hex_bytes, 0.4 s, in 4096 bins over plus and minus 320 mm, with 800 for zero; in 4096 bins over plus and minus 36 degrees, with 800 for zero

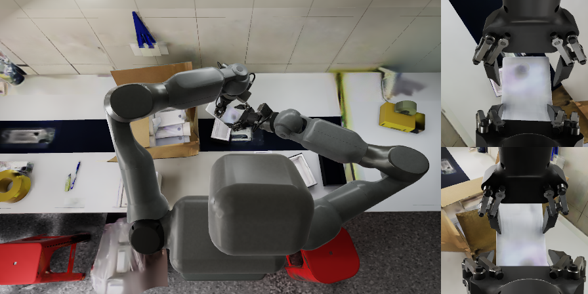R 43 975 489, -64 64 42, 50 -6 86, 88. L 11 967 509, -9 99 12, -51 6 -86, 72. Camera 1291, 0 94 33, 100 0 0

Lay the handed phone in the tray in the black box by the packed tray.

829804834800800800002800800800800800800546
